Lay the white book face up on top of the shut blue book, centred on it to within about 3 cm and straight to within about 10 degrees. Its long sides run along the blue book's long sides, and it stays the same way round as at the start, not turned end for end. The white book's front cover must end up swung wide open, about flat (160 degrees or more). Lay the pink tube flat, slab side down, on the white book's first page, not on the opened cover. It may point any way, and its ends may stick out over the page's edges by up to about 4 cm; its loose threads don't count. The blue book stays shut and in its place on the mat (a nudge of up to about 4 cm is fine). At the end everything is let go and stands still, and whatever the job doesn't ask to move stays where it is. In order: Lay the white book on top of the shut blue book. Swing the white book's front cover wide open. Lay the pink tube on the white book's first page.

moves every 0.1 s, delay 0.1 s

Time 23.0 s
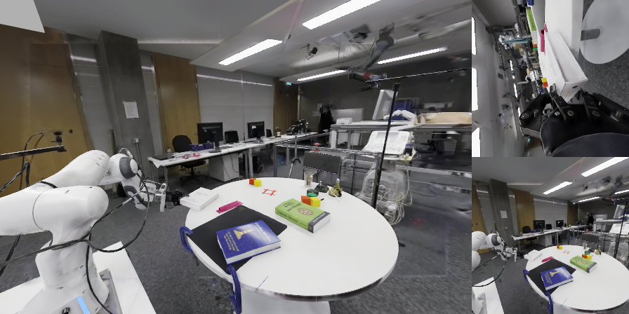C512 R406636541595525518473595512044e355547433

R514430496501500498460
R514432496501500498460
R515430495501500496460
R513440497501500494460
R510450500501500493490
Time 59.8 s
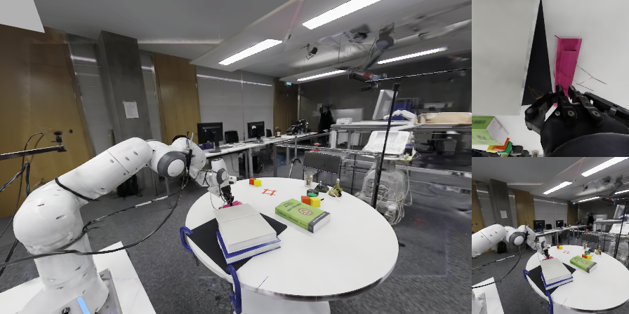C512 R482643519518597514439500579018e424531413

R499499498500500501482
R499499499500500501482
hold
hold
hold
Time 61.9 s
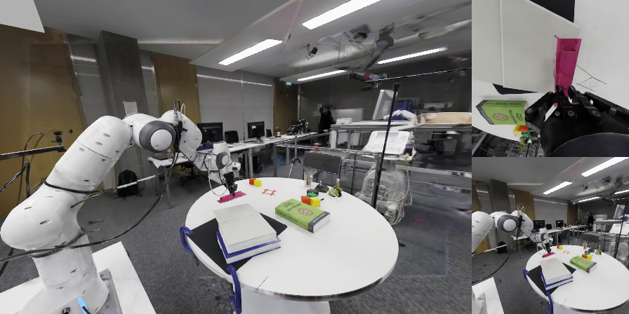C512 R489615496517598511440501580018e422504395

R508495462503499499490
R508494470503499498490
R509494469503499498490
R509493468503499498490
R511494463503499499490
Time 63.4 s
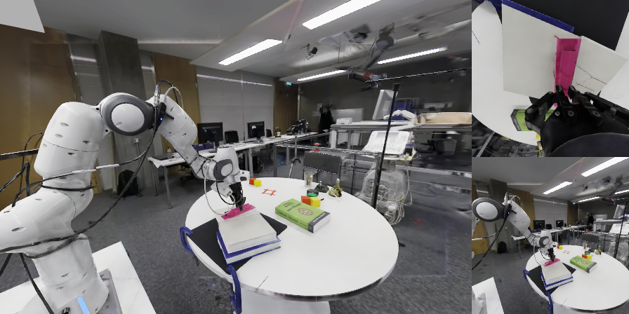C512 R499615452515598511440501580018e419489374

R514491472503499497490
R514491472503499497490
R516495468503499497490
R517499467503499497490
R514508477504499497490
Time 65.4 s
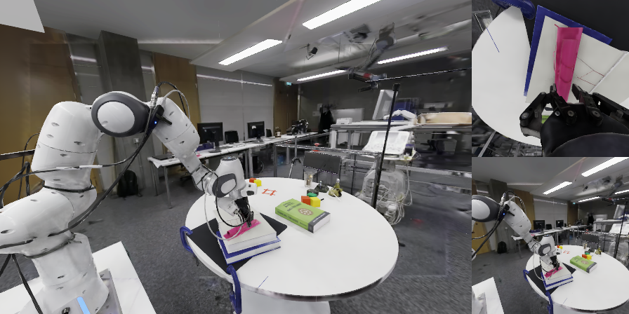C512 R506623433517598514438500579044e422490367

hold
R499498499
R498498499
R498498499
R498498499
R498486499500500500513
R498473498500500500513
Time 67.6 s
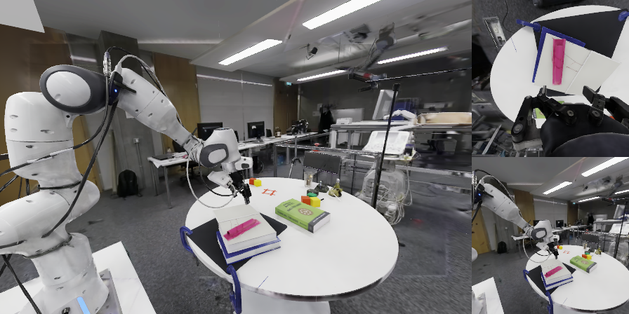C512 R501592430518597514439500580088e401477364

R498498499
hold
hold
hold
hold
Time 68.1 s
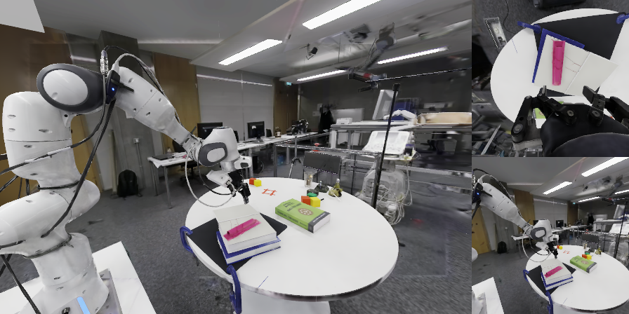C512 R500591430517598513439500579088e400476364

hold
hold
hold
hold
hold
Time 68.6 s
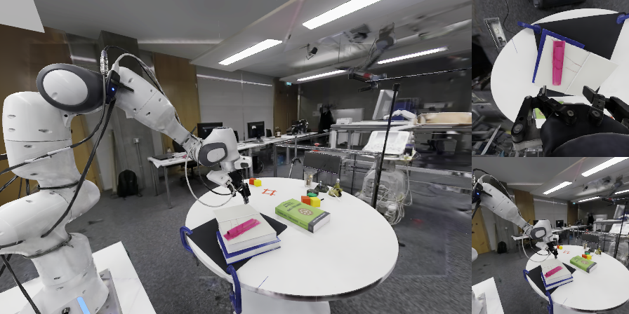C512 R500591430517598513439500579088e400476364

hold
hold
hold
hold
hold
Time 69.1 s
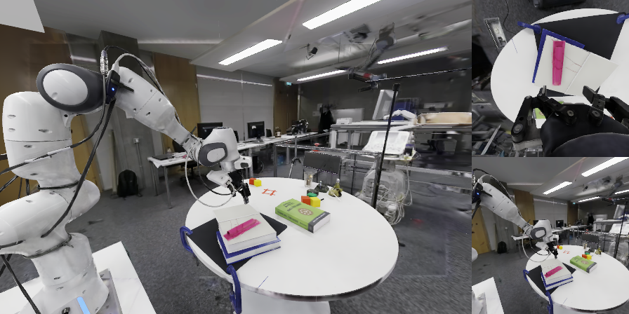C512 R500591430517598513439500579088e400476364

done
